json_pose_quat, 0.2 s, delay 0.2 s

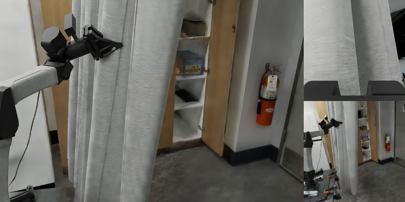R 381 328 527, 93 -10 35, 4 -93 -37, 9. Camera 321 -607 708, 17 91 -38, 98 -18 0
{"arm": {"position": [0.381, 0.328, 0.527], "rotation": [0.120, -0.554, 0.143, -0.811], "gripper": 0.009}}

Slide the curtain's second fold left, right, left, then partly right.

{"arm": {"position": [0.365, 0.351, 0.545], "rotation": [0.160, -0.534, 0.109, -0.823], "gripper": 0.000}}
